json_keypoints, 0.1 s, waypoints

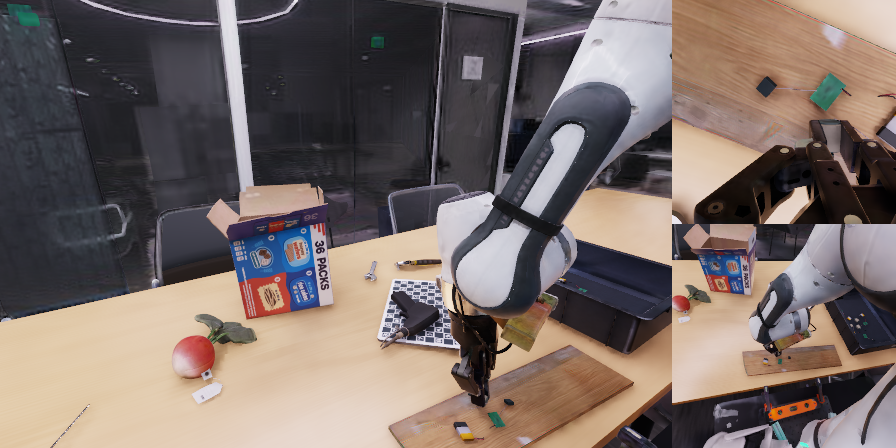R 368 61 43, -19 -6 -98, -29 96 0, 18. Camera 106 480 506, 83 -46 -32, -49 -87 -2
{"arm": {"points": [391.0, 67.7, 160.1, 373.3, 42.8, 42.5, 362.4, 79.0, 42.5]}}

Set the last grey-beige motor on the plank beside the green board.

{"arm": {"points": [392.4, 65.4, 149.0, 373.9, 50.7, 30.9, 368.9, 70.3, 31.0]}}
